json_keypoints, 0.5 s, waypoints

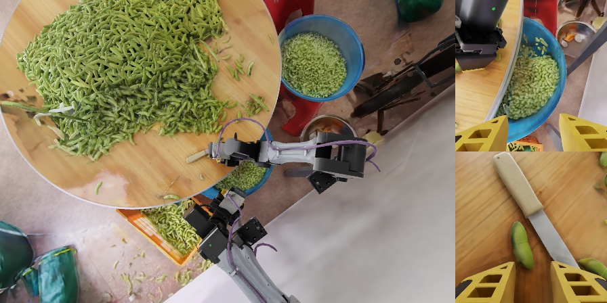R 316 96 13, 44 53 -73, 78 -62 2, 26. L 158 149 102, 26 -61 -75, -92 -38 0, 40. Camera 221 119 958, 9 -6 -99, -59 -81 0
{"right": {"points": [263.7, 33.0, 101.0, 298.3, 110.4, 13.1, 333.8, 82.0, 13.8]}, "left": {"points": [127.5, 222.2, 191.4, 130.6, 137.2, 101.7, 185.8, 159.9, 101.9]}}

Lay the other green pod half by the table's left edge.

{"right": {"points": [265.2, 36.1, 108.6, 300.5, 117.1, 24.4, 335.8, 89.6, 24.6]}, "left": {"points": [127.5, 222.1, 191.5, 130.8, 137.1, 101.8, 185.7, 159.7, 102.0]}}
